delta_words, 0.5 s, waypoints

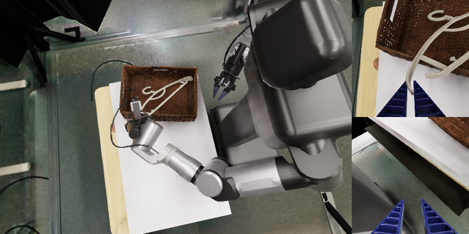R 232 1203 404, -37 61 -70, -86 5 50, 29. L -169 1015 230, -25 85 46, 96 15 25, 12. Camera 1186, 0 97 24, 100 0 0

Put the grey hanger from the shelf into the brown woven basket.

R left 1 tipaway 1 tipleft 1 close 1 L down 1 near 2 tipaway 0 open 15
